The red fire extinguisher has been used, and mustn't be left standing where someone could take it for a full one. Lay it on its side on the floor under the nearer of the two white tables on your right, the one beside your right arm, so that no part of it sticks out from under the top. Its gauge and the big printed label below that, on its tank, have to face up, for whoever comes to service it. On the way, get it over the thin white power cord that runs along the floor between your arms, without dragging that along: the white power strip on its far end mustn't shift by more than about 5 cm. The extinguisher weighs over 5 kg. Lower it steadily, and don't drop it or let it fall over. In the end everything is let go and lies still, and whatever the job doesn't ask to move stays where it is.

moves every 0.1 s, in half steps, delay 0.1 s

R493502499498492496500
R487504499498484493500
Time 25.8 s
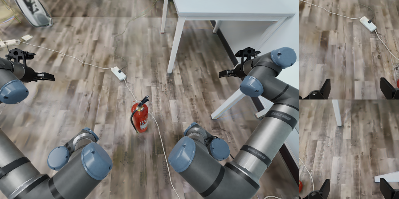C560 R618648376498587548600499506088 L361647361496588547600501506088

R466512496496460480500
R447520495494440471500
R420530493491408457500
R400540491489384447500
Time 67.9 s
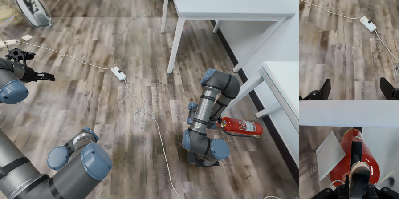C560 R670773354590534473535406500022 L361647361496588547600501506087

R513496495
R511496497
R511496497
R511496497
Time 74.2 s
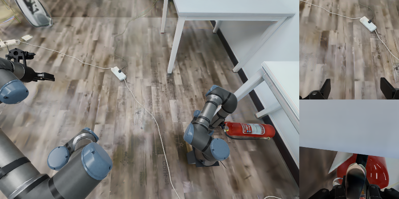C560 R696808354592530473531405500031 L361647361496588547600501506087

R503514503
R501514501
R501516501
R500516500
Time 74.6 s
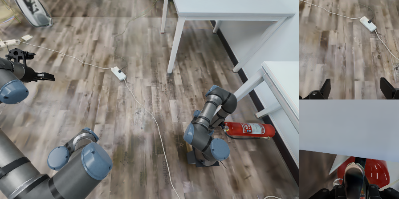C560 R696808355592529473530405500030 L361647361496588547600501506087

R500518500
R501520501
R501522501
R500522500
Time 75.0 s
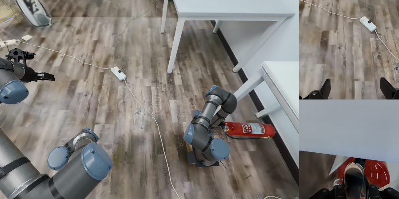C560 R696808355592529473530405499030 L361647361496588547600501506087

R500520500
R500518500
R500518500
R500518500
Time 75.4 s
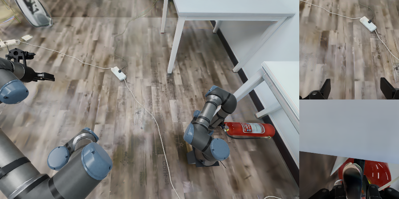C560 R697809355592529473530405500031 L361647361496588547600501506087

R499516499
R500500500500500500490
hold
R499498501
hold
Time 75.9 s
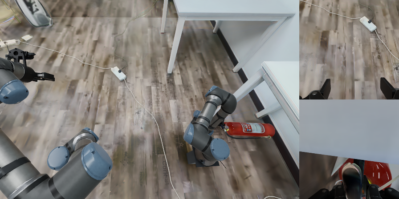C560 R697809355592529473530405500031 L361647361496588547600501506087

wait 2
R499502504
R499502504
R499502504
R499502504
R499502504
R499502504
R499502504501498501526
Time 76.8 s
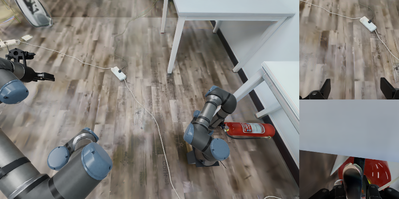C560 R697809354592528472529404500031 L361647361496588547600501506087

R499502504500498500526
R499502504500498500526
R499502504500498500526
R499504504501498501525
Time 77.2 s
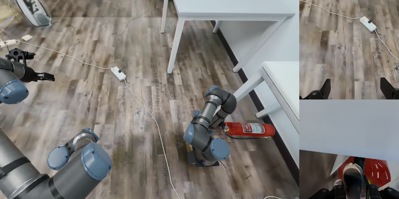C560 R696809354592528472529404500039 L361647361496588547600501506087

R499504504500500503509
R493504505
R486500506
R471492511
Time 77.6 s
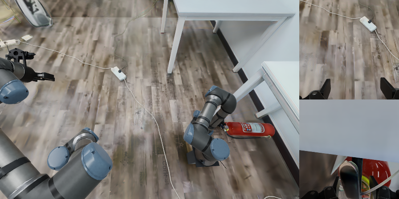C560 R696809355592528472530404500056 L361647361496588547600501506087

R457484515
R436476520
R418470525
R400462530
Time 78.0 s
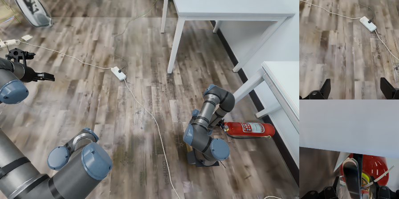C560 R691808356591529472531405500056 L361647361496588547600501506087

R386454534
R372436537
R362420539
R353404540
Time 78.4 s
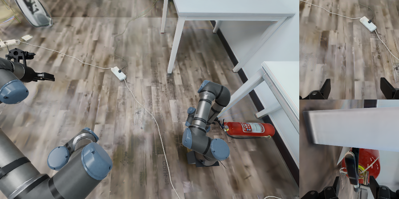C560 R678803361591530472531405500056 L361647361496588547600501506087

R346390539
R342382537
R339374538
R338374536
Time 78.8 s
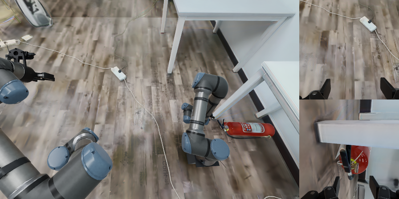C560 R661792366591530472531405500056 L361647361496588547600501506087

R339372535
R354382530
R370392528
R400416520
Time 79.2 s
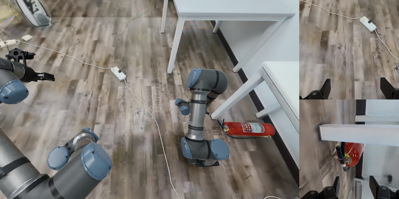C560 R644780371591530472531405500056 L361647361496588547600501506087

R427438515
R455460511
R475476507
R487486505
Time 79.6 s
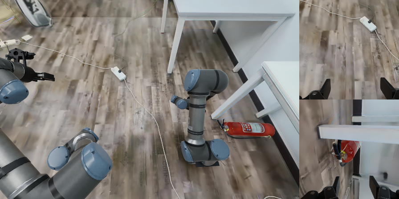C560 R634771373592529472530405500056 L361647361496588547600501506087

R494492503
R497496503
R497496503
hold
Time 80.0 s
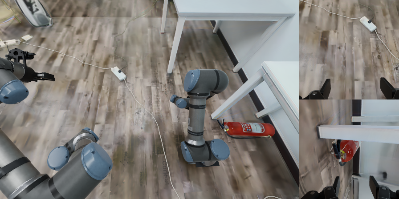C560 R633770373592529472530405500056 L361647361496588547600501506087

hold
hold
hold
hold
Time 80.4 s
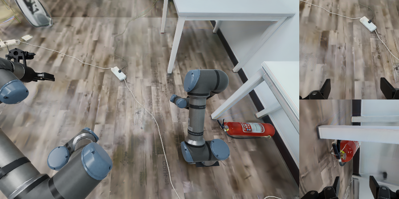C560 R632770373592529472530405500056 L361647361496588547600501506087

hold
hold
hold
hold
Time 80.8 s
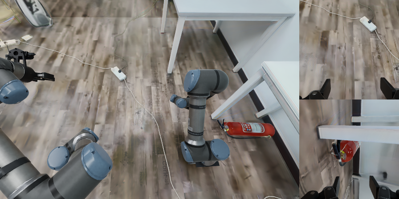C560 R632770373592529472530405500056 L361647361496588547600501506087

hold
hold
hold
hold
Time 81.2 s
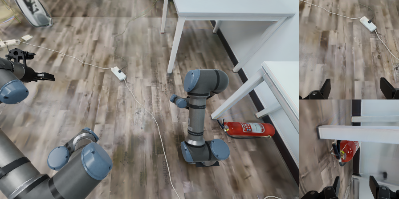C560 R632770373592529472530405499056 L361647361496588547600501506087

hold
hold
hold
hold
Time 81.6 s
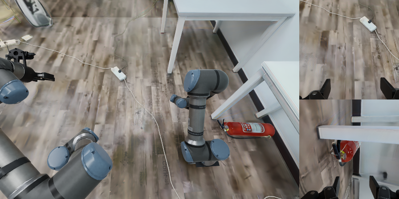C560 R632770373592529472530405499056 L361647361496588547600501506087

done
